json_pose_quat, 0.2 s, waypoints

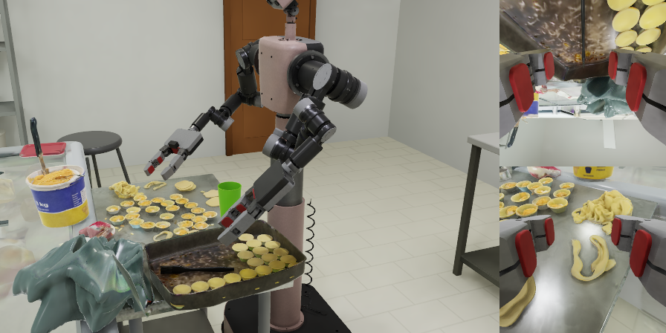R 502 -223 61, 72 51 -46, 55 -83 -6, 85. L 428 525 137, 66 -21 -72, 30 95 0, 82. Base. Camera 817 1848 845, -31 -89 -34, -94 33 0
{"right": {"position": [0.502, -0.223, 0.061], "rotation": [0.174, -0.824, -0.229, -0.489], "gripper": 0.085}, "left": {"position": [0.428, 0.525, 0.137], "rotation": [0.369, 0.142, 0.917, -0.058], "gripper": 0.082}, "base": [0.000, 0.000, 0.000]}

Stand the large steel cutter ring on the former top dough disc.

{"right": {"position": [0.504, -0.225, 0.059], "rotation": [0.176, -0.818, -0.239, -0.493], "gripper": 0.084}, "left": {"position": [0.429, 0.524, 0.137], "rotation": [0.369, 0.144, 0.916, -0.058], "gripper": 0.084}}
